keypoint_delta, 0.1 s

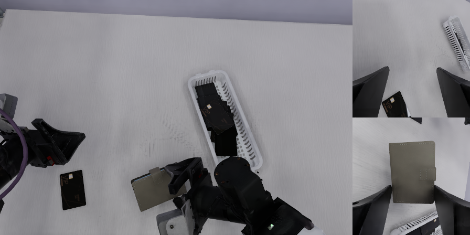R -4 652 117, -84 52 18, -23 -63 74, 75. L -239 639 224, 44 40 80, 83 -52 -20, 86. Camera 752, 0 92 38, 100 0 0

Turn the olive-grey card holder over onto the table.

R501500529477468526486453475 L502491508528477468561516474
